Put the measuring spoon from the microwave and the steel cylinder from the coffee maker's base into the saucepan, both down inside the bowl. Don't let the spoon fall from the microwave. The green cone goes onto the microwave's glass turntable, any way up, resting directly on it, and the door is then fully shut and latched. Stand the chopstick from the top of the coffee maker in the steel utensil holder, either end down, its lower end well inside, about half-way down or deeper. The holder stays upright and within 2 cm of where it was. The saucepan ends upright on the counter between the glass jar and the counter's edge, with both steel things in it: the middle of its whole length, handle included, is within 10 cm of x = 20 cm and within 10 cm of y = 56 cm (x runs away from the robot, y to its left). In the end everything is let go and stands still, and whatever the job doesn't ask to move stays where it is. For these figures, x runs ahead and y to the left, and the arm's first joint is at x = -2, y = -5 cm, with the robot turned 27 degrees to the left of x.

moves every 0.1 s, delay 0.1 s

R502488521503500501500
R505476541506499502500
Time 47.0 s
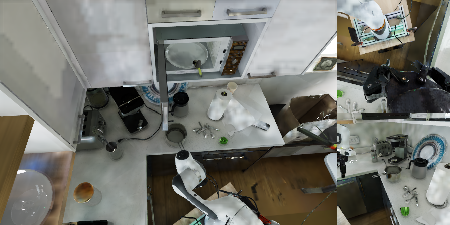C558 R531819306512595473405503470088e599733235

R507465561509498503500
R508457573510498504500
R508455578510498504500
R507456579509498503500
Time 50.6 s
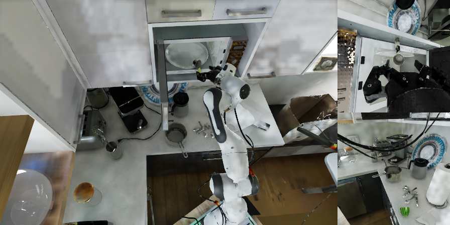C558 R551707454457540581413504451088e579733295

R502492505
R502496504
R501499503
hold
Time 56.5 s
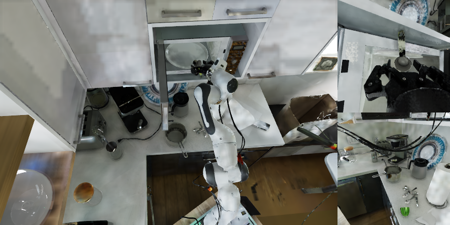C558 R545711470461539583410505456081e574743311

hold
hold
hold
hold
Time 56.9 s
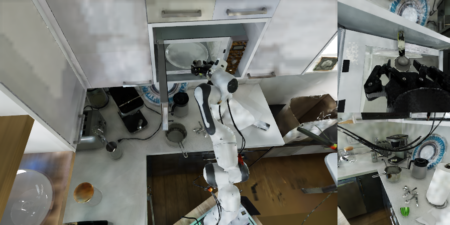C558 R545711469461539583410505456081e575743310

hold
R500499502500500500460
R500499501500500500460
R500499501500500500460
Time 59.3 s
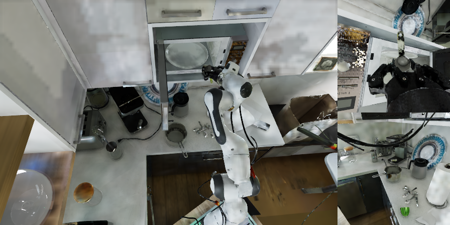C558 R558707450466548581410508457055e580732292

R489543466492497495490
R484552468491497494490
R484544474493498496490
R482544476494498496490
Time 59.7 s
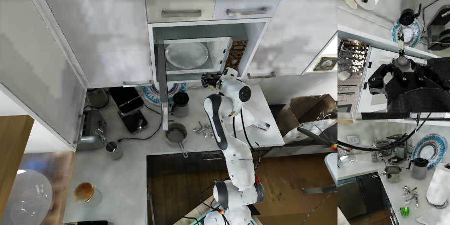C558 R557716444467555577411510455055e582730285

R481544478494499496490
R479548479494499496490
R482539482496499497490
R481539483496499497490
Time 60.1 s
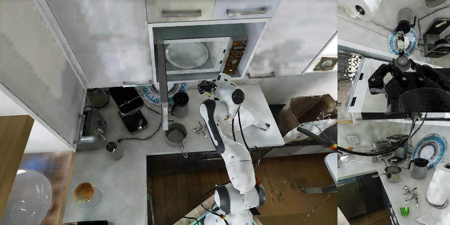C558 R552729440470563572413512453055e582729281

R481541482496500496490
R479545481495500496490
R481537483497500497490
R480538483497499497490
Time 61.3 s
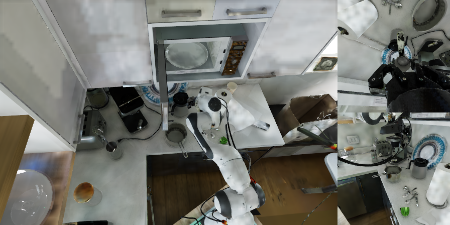C558 R539762433479577560415515450055e581728278

R480538484497499497490
R479543484496499496490
R481537487498499497490
R480539488498500497490
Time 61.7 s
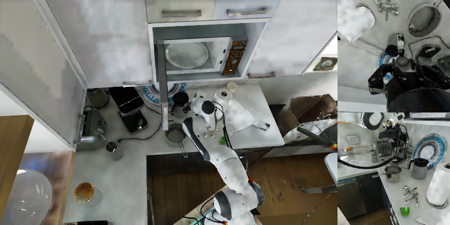C558 R534773429482581555416517448055e580728279

R479541489497500497490
R477546488496499496490
R480537490497499497490
R479539490498499497490
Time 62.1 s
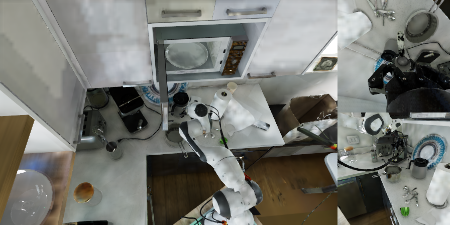C558 R531783426485584552417518448055e578729280

R479540490498499497490
R477545488497499497490
R480537489498499498490
R479539490497499497490
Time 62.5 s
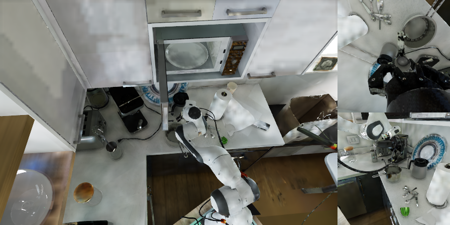C558 R526794424489587548418519447055e577729282

R479540489497499497490
R478543488497499497490
R480538489497499497490
R481534490498499498490
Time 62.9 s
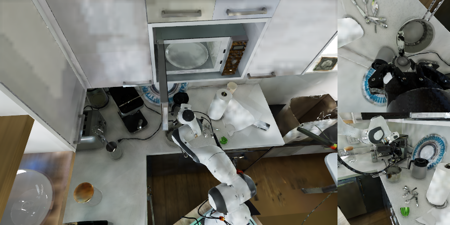C558 R521807422493590543419520445055e574731286

R483529491498499498490
R485526491
R486523491499499499490
R487520492
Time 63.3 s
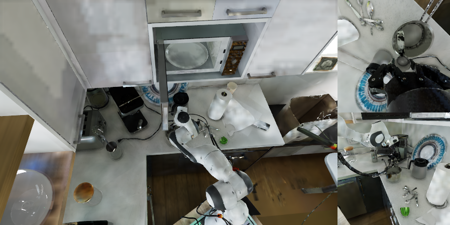C558 R518814420495591540419520445055e572732288

R488517492500499500490
R489515493500499500490
R490514493
R490513493500499500490
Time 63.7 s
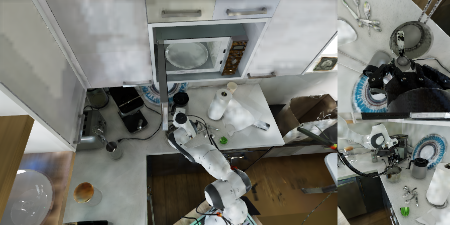C558 R517817420496592539419520444055e571732290

R490513493
R490511493
R491509493
R492506494
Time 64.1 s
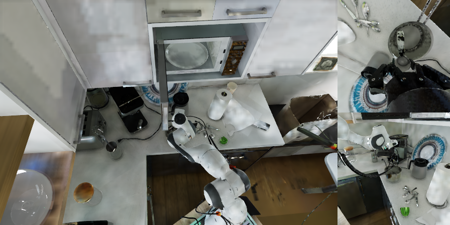C558 R516820419497592538419520444055e570733291

R493505494
R493504494
R493504494
R494504494
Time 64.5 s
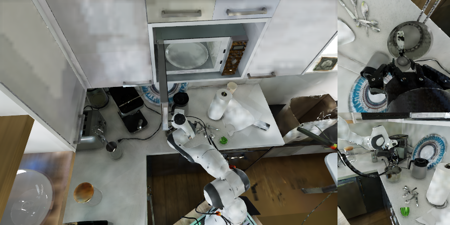C558 R515820419497592539420520444055e570733291

R497503495
R500500496
R502498498
R502497498
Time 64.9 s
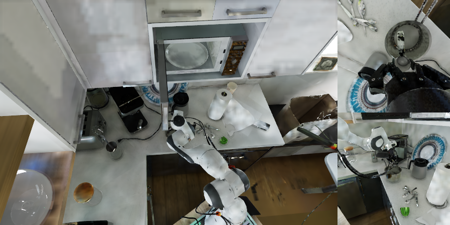C558 R513822418496592539420520444055e570733291

R502497498
R502497498
R502498499
hold
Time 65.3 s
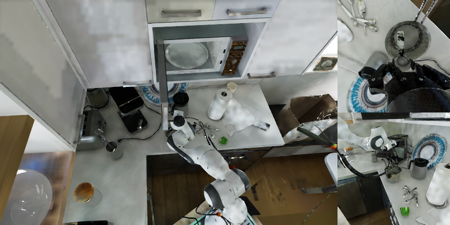C558 R514821418496592539420520444055e570732290

hold
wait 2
R501516504
R501530507499500499490
R501540511
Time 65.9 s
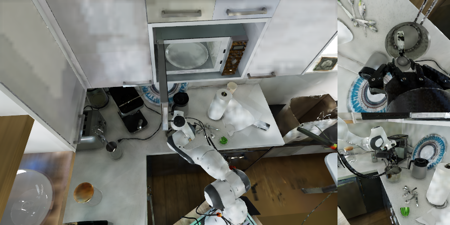C558 R514822417496592539420520444055e570733290

R499549512
R498552512
R498550510
R498538509
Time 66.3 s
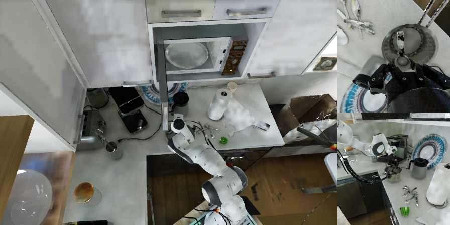C558 R515836418497592538420520443055e568735295

R498531508
R498525508
R498522507
R498521507
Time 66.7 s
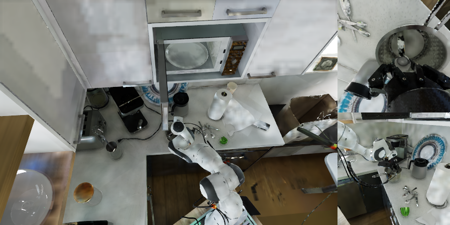C558 R515843418497592538420520443055e566737298

R498519507
R498517507
R498515507
R498515506
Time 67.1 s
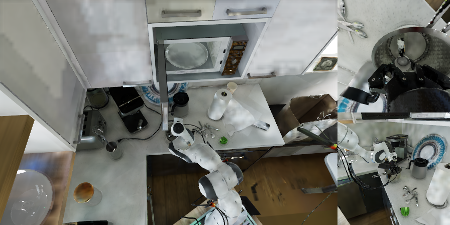C558 R515848418497592538420520443055e566738300

R498514506
R498513506
R498511506
R498508507
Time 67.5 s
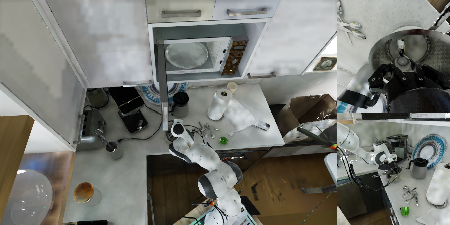C558 R515851418497592538420520443055e565739301

R497506507
R497504506
R497504506
R497504506
R498504506
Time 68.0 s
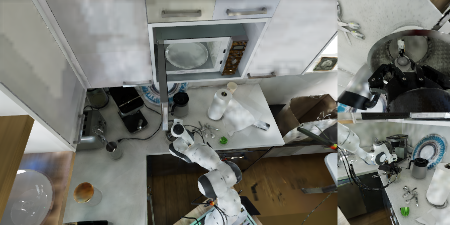C558 R515851418496592538420520443055e565739302

R498503505
R498502505
R498499504
R498498503
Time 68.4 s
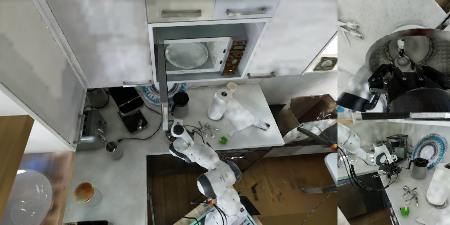C558 R514853419496592539420520444055e564740302

R499498502
hold
hold
hold
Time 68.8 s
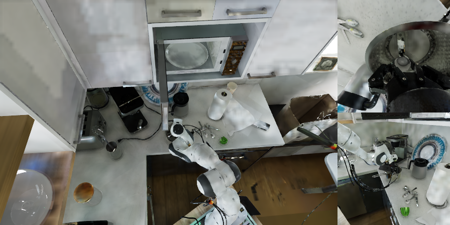C558 R514852420496592539420521444055e564740303

hold
R501501499499500499514
R501501499499500499511
R501500499499500499511
R501500499500500499505
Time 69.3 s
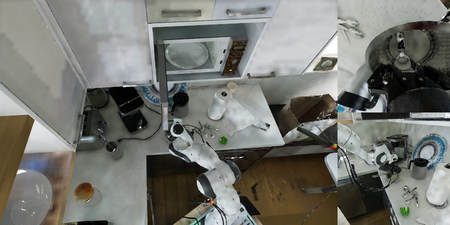C558 R514852420496592539420521444063e564740303

hold
hold
hold
hold
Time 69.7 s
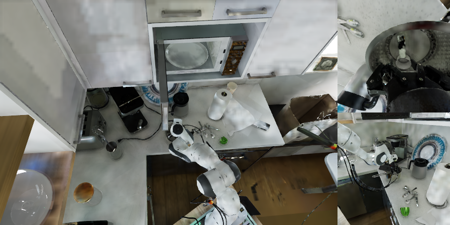C558 R514852420497592539420521444065e564740303

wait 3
R500476499
R500453499
R504432498499499500522
R508419494498497500522
R521436488495493499519
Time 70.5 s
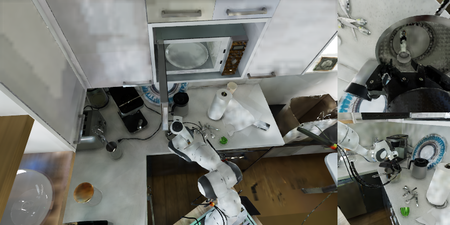C558 R515839422499592539420523445078e566737299

R534458484493490498510
R543480482492487498500
R534495485493489499500
R534501484493489499500
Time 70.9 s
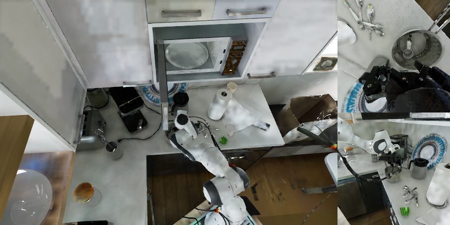C558 R526828420500594534425523438088e571734293

R535501481493488498500
R540499479492486498500
R533497481494489499500
R536495480494489499500
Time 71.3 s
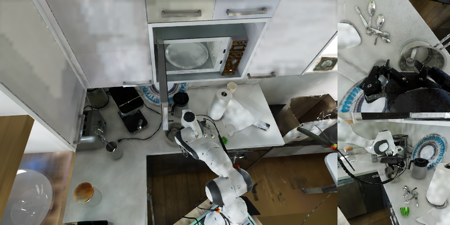C558 R536829419502596529432522431088e573733292

R537496479494488499500
R542496478493486499500
R533497481494489500500
R534496481494489500500
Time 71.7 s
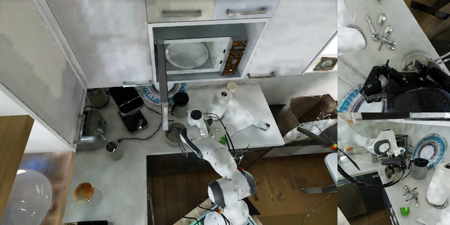C558 R550828416504597522440520422088e576732290

R535497481493488500500
R539497480493486499500
R531497483495489500500
R533497484495489500500
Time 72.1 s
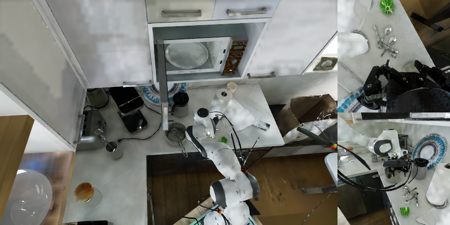C558 R562827413507598516449517416088e578731288

R534498482494488500500
R539498481493486499500
R531498484495489500500
R532501485495489500500
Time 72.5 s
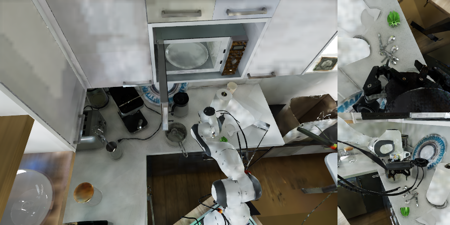C558 R573827410509599511457514411088e580731288

R534504485494488499500
R539507484493486499500
R532506487495488499500
R533511489495488498500
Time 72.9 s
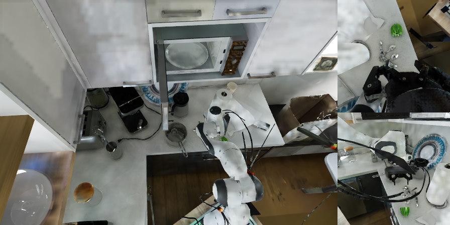C558 R582828408510599506464509407088e582731288

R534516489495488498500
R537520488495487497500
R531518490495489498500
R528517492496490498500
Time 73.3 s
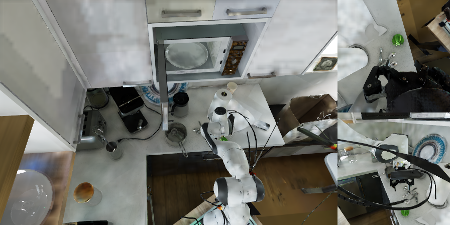C558 R595832405514599501474505404088e583731289

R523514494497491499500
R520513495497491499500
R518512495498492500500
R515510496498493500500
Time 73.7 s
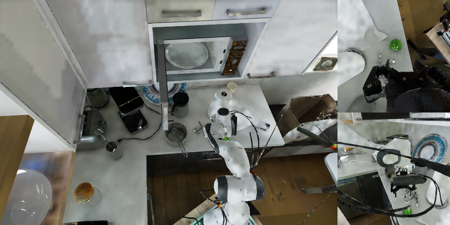C558 R601836403517599498480502402088e584731291

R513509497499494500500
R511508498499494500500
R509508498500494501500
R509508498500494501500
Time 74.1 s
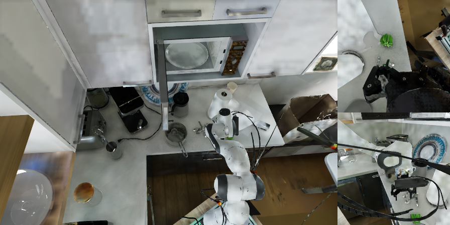C558 R605837403518598497482500402088e584732291

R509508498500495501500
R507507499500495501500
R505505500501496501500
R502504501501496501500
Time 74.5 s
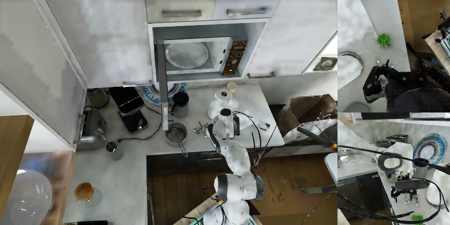C558 R607838402519598495484498401088e584732292

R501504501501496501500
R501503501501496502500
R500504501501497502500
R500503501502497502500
